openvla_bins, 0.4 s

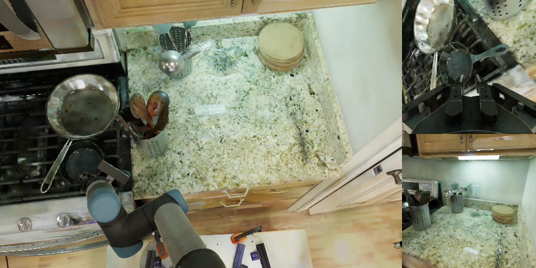R -332 149 1124, -34 -9 94, 76 56 33, 22. Camera 1227, 0 -38 -93

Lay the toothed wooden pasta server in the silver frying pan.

152 111 101 182 151 92 66
